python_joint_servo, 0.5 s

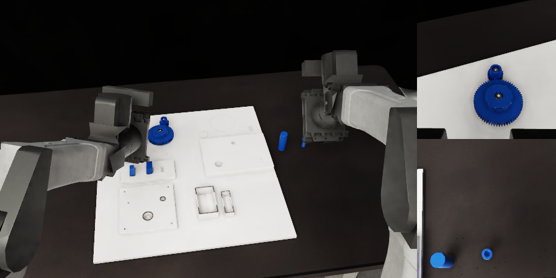R joints -8 106 75 -19 -1 0, 452 -314 75, 64 -8 -76, -13 -99 0, 25. L joints -21 120 77 10 0 0, 515 52 42, 78 -30 -55, -36 -93 0, 10. Camera -121 10 706, 69 -12 -71, -16 -99 0
right.servo_j([-0.145, 1.843, 1.309, -0.334, -0.010, -0.003])
right.gripper.move(0.025)
left.servo_j([-0.371, 2.093, 1.337, 0.179, -0.003, 0.001])
left.gripper.move(0.010)

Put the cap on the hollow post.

right.servo_j([-0.142, 2.024, 1.455, -0.299, -0.005, 0.000])
right.gripper.move(0.026)
left.servo_j([-0.369, 2.137, 1.466, 0.001, 0.000, 0.001])
left.gripper.move(0.000)
